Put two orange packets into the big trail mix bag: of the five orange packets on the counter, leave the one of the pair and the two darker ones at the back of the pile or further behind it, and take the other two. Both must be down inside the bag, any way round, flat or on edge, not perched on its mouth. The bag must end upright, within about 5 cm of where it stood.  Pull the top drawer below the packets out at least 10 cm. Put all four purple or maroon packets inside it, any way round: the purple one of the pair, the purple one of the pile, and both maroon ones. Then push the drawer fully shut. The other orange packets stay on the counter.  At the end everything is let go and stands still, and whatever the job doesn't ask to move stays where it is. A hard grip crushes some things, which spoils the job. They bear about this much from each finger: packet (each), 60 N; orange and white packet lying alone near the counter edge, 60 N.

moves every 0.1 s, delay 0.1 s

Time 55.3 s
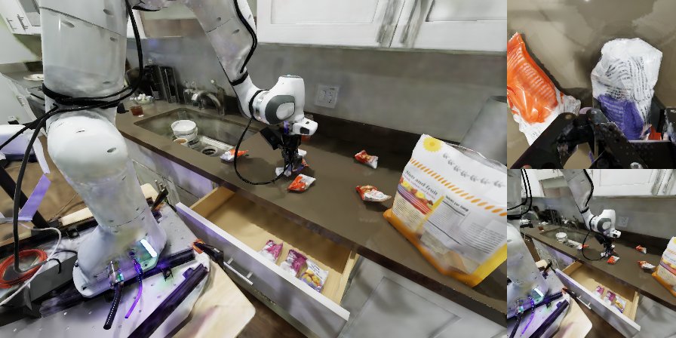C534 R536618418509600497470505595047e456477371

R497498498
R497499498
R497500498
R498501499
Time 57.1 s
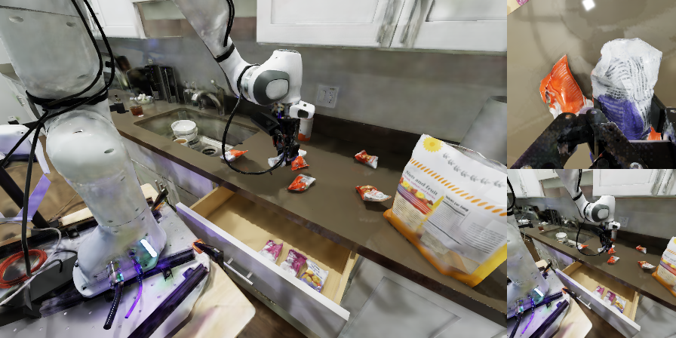C534 R524600403503600500452501588047e439466355

R445502423505481505490
R447501425507481504490
R450503428508480503490
R452505430509480503490
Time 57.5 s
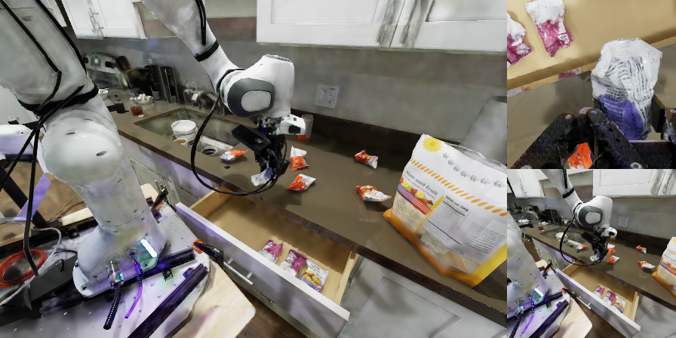C534 R508603379495600502436495576047e428462343

R464523448509480502490
R475540465509479502490
R490551486508482501490
R502557496505485501490
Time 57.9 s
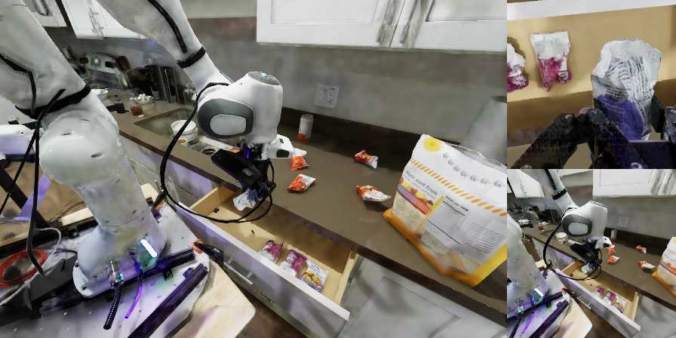C534 R495611366489599511422485560047e425462339

R511558499502491500490
R516559497498495499490
R519561495497497498490
R519563494496498498490
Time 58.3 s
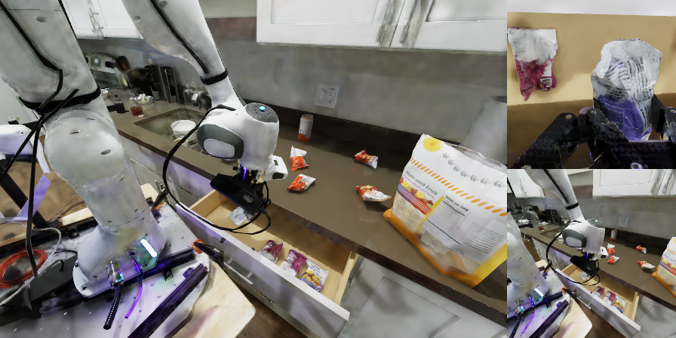C534 R494627367487598516418481554047e442466351

R518568495496498498490
R517572494495499498490
R517568493496499499490
R516563493496500499490
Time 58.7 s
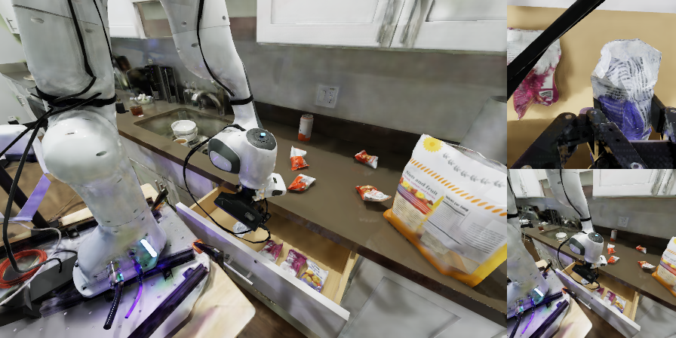C534 R494641367488598514417482553047e456474361

R516552493497500499490
R516542494
R515529494e528528511
R514519495498500498490e518519509
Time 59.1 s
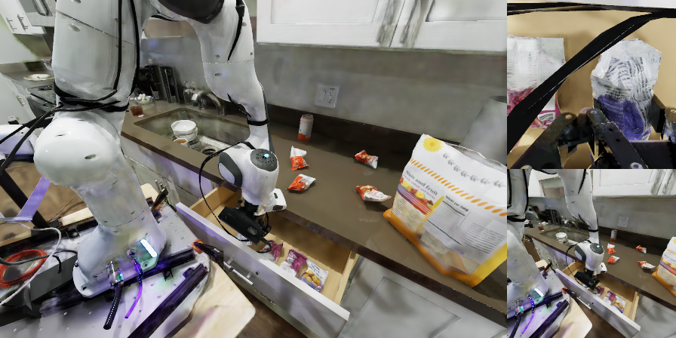C534 R495653367486598513417481553047e468483366

R512512495498500497490
R511509495498500497490
R510507495498501497490
R510507495497501498490
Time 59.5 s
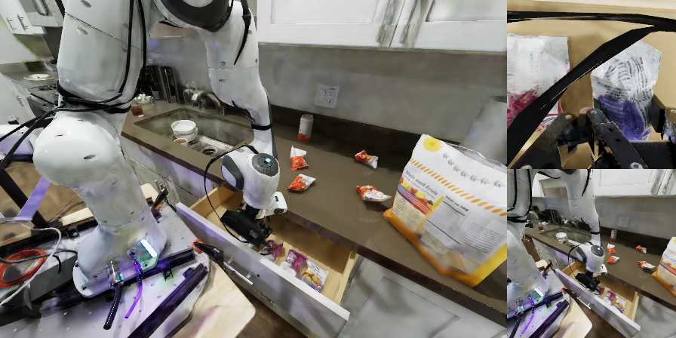C534 R496654366487598513417482553047e470486367

R508507495497500498490
R505506496
R502504497
hold
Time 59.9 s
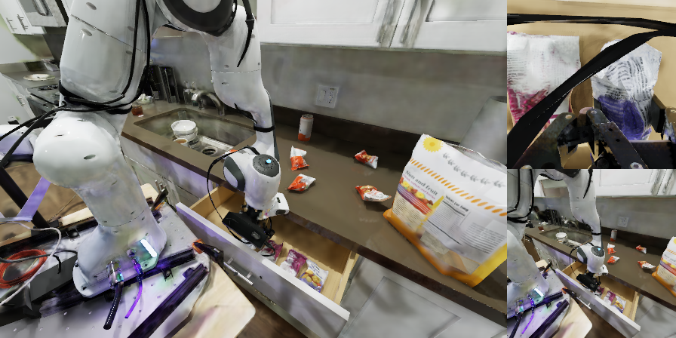C534 R498656365489599511417484553047e471487367

hold
R500498502
R500498502
R500498501
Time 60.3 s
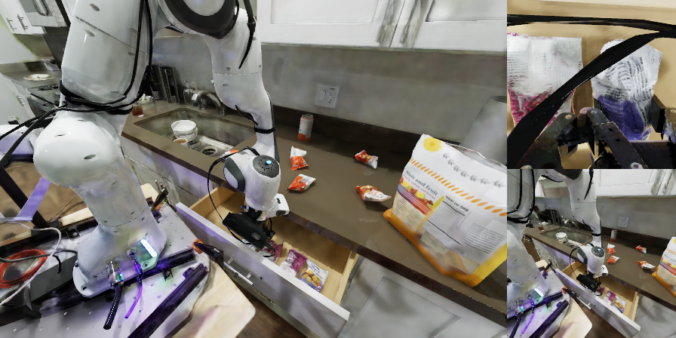C534 R498656365489599511417485553047e472488368

R500498500
R500498500
R500498500
R500498500
R500498500
R500498500501501500518
R500497500501501500518
